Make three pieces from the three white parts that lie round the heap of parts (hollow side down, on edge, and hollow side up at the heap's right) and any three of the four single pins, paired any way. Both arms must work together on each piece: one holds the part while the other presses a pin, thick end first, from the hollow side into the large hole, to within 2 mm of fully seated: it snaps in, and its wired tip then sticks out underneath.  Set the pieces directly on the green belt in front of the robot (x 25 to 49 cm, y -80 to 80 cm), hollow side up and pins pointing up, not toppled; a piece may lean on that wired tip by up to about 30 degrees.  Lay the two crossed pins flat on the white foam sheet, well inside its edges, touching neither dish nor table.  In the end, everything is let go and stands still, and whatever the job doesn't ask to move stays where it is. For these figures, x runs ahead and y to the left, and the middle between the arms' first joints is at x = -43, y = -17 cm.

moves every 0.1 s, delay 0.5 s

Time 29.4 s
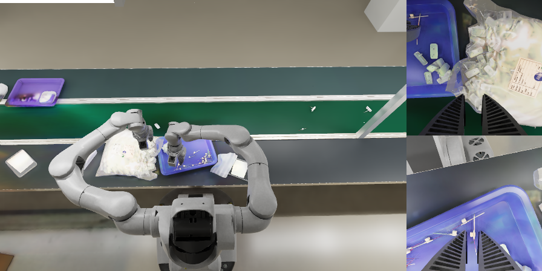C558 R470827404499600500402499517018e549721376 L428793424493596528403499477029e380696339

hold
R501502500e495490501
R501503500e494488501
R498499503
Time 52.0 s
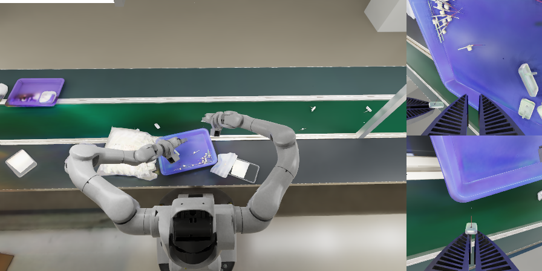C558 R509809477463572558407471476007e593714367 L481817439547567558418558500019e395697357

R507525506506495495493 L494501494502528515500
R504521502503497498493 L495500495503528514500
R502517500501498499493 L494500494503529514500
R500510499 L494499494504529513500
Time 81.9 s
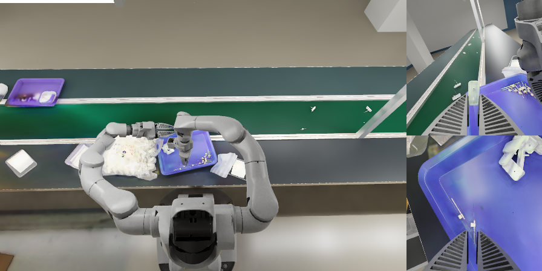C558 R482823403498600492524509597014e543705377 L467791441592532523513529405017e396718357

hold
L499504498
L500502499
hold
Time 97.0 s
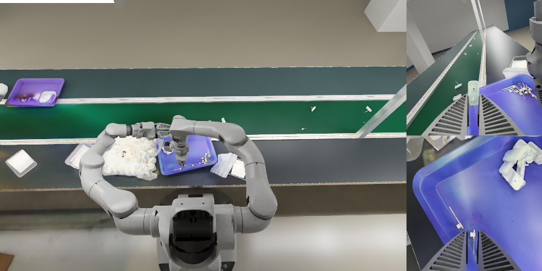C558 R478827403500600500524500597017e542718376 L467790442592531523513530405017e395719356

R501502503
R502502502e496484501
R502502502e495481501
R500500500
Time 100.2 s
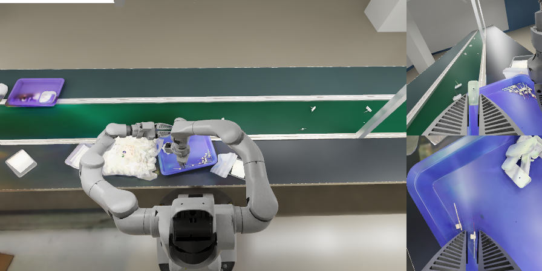C558 R479830403499600500524500597017e542709377 L467790442592531523513530405017e395719356

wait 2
R500501500499500500482
R500501500499500500482
R500501501500500500493
R500501500500500500493
R500501500500500500493e499496500
Re499496500
hold
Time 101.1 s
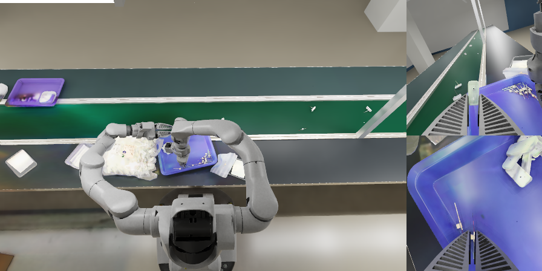C558 R479830403499600500524501597007e542709377 L467790442592531523513530405017e395719356

R498498502
R497497503
R496497510
R495498514
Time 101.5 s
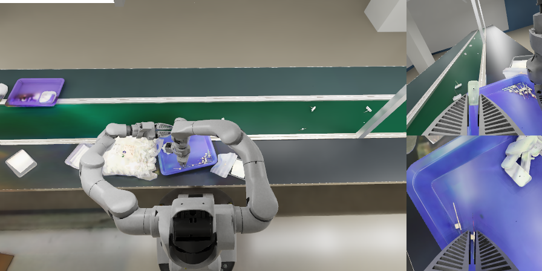C558 R479830403499600500524500597007e542709377 L467790442592531523513530405017e395719356

R495499512
R496500507
R498501502500500500514e494497499
R499501501500500500512e496496499
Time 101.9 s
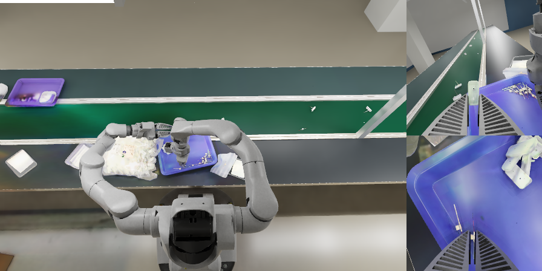C558 R478830404499600499524501597007e540709376 L467790442592531523513530405017e395719356

R498498502500500500510
R499498501
R500499501
R501499502
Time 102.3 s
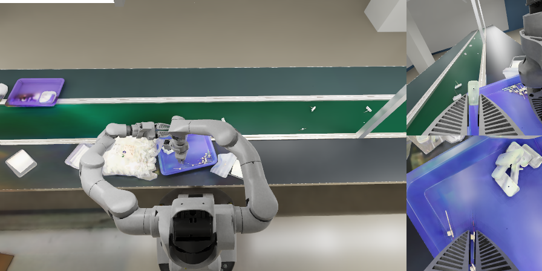C558 R477830407499600499524501597008e537709376 L467790442592531523513530405017e395719356

hold
hold
R503499500
R507498499
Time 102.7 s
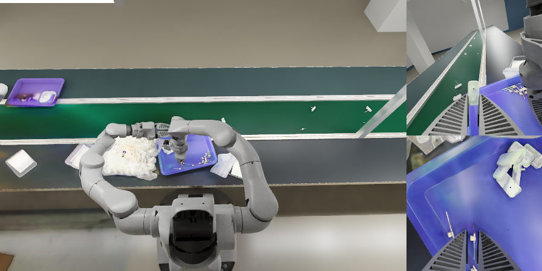C558 R476830407499600499524501597017e536708375 L467790442592531523513530405017e395719356

R507498498
R505499499
hold
hold
hold
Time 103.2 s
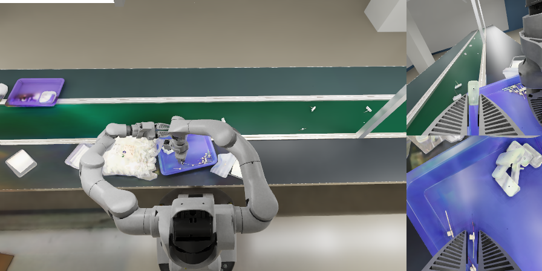C558 R478829407500600499524501597017e537708376 L467790442592531523513530405017e395719356

hold
hold
hold
hold
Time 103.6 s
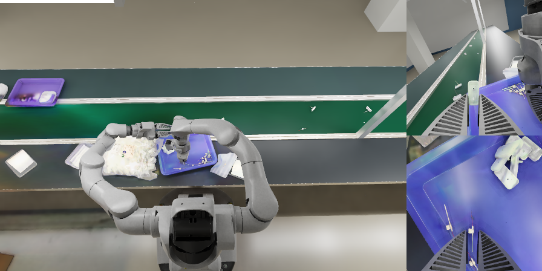C558 R479829407500600499524501597017e539707376 L467790442592531523513530405017e395719356

hold
R501500498
R502501497500501499500
R501501498
R501502499
R502503498
R502503498
R502503497
R502503497e500496500
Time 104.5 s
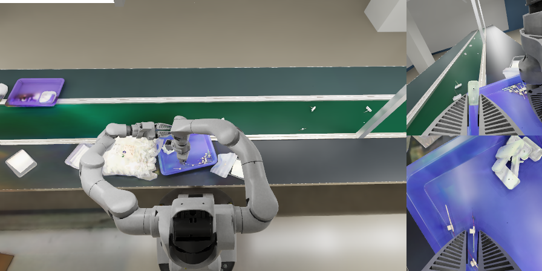C558 R479829407500600500525500597017e539707376 L467790442592531523513530405017e395719356

R502503498e499496500
R499501500
R500500500
hold
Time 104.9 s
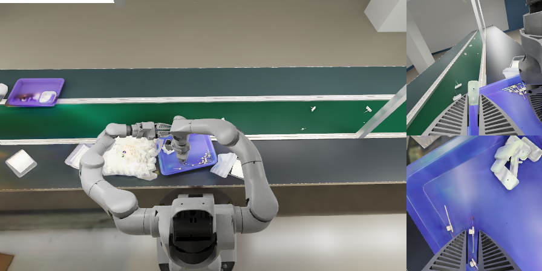C558 R479829407500600500525500597017e539707376 L467790442592531523513530405017e395719356

hold
hold
hold
hold
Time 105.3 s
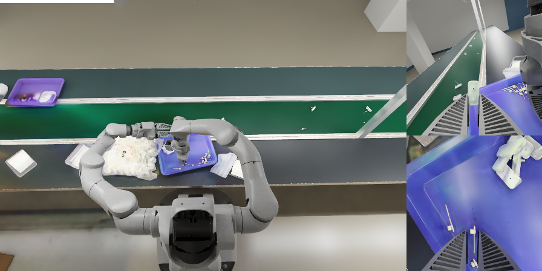C558 R479830406500600500525500597017e538706376 L467790442592531523513530405017e395719356

hold
hold
R499501500
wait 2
R500501500500500500482
R500501500500500500482
R500501500500500500493
R500500499500500500493
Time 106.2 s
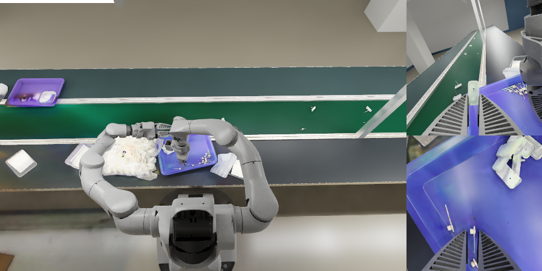C558 R479830406500600500525500597017e538706376 L467790442592531523513530405017e395719356

R500500499500500500493
hold
hold
R501494501501498500493
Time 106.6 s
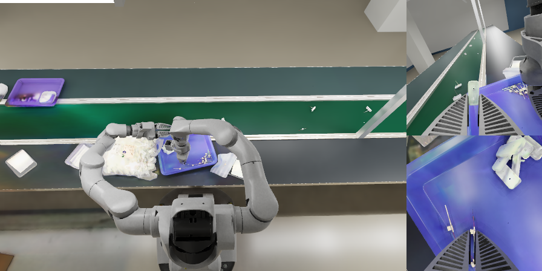C558 R479830406500600500525500597007e538705376 L467790442592531523513530405017e395719356

R501487501501496500493
R501476505504490499493
R500470507506485499493
R498467509507479499493
R496465511508475498493
R495467512508473497493
R495470512507471496493e504472495
R493472511507471496493e505475495
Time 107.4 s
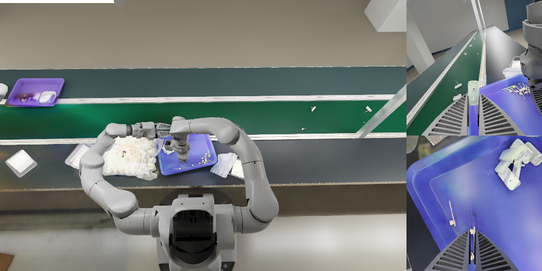C558 R480823407501600504512496599007e540699376 L467790442592531523513530405017e395719356

R492475510507472497493
R492476511507471497493
R491476511507471496493
R490476512508471496493
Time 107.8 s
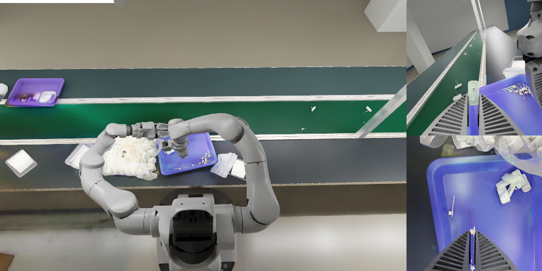C558 R478812412501599515474486595007e541686374 L467790442592531523513530405017e395719356

R490478512508471496493e510483494
R491479511507471496493e513486496
R490481510507472497493
R491482510507472496493
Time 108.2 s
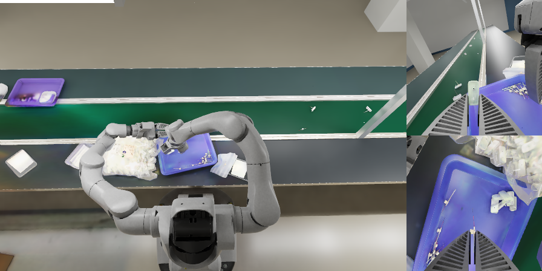C558 R474804415498597523441480578007e543678372 L467790442592531523513530405017e395719356

R489481511508471496493
R489482512508471497493
R489483511508471497493e514493497
R489483511508471497493e513496498
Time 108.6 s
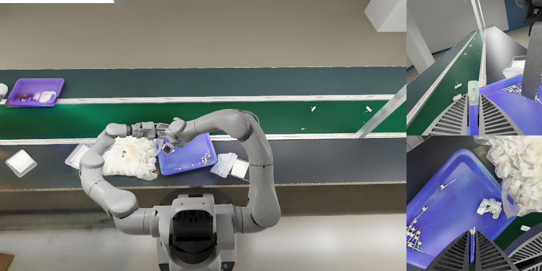C558 R470796420491594532414477545007e546671370 L467790442592531523513530405017e395719356

R489484511508472497493
R491485511508472497493
R491485511509472497493
R492487512509473497493
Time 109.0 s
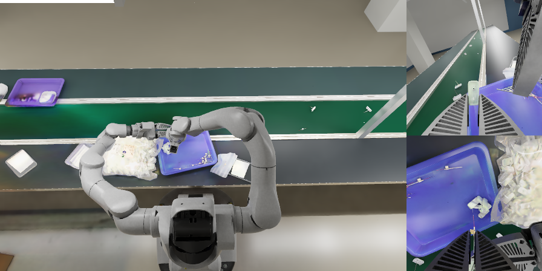C558 R465789425481591537402480497007e550665368 L467790442592531523513530405017e395719356

R491487511509473496493e506502501
R492488511509474496493e506504502
R492492508507475497493
R494494508508475496493
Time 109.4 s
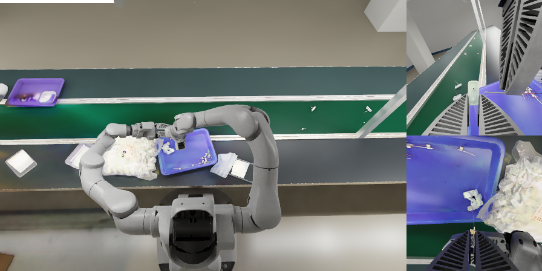C558 R460784428468587537411487456007e554664367 L467790442592531523513530405017e395719356

R495494508509475496493
R494495507509475495493
R494494509509474495493
R495496507509474494493e499505503
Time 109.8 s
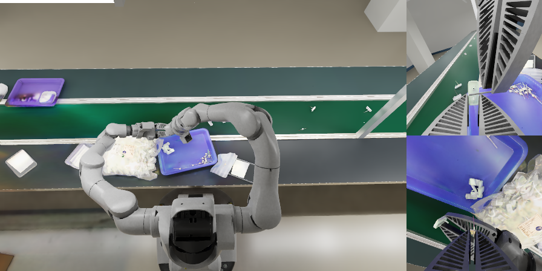C558 R456780432459585534435498424007e555664367 L467790442592531523513530405017e395719356

R496498506510475494493
R497501504509478495493
R500503503509481494493
R502505502507485494493
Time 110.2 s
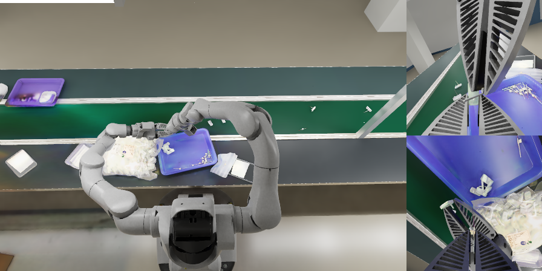C558 R455779434454584529463511408007e555664368 L467790442592531523513530405017e395719356

R503506501506488495493
R503506502504493497493
R503507501502496498493
R501505500
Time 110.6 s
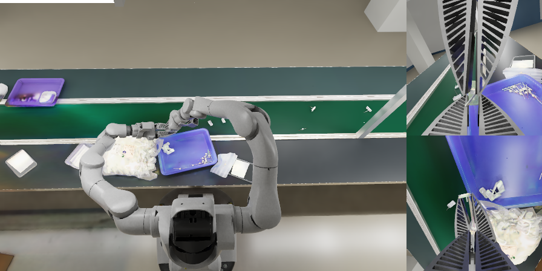C558 R455779436453585524497526404007e554666368 L467790442592531523513530405017e395719356

hold
hold
hold
hold
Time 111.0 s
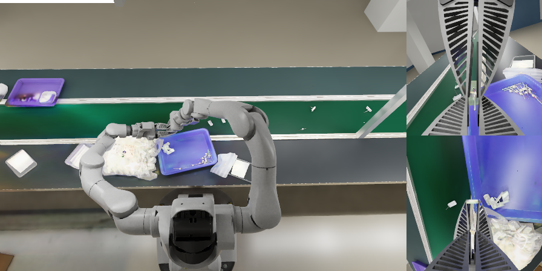C558 R457782437455586524513533406007e553666368 L467790442592531523513530405017e395719356

hold
hold
hold
R502500500
R504501501
